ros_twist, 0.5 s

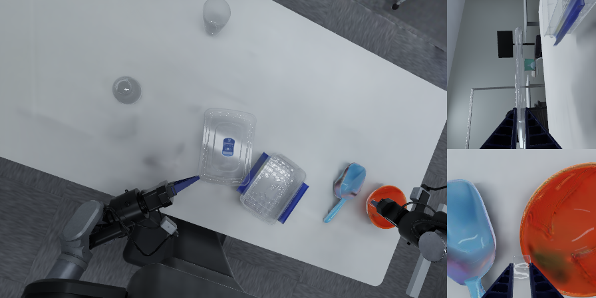R 341 -499 94, 24 -5 -97, -21 -98 0, 18. L 201 93 135, 68 -73 0, 0 0 -100, 10. Camera 278 172 852, 4 -16 -99, 39 -91 16

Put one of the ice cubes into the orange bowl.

right_twist: {linear: {x: 0.032, y: -0.101, z: -0.006}, angular: {x: -0.01, y: -0.04, z: -0.01}}
right_gripper: {position: 0.000}
left_twist: {linear: {x: 0.000, y: 0.000, z: 0.000}, angular: {x: 0.00, y: 0.00, z: 0.00}}
left_gripper: {position: 0.000}
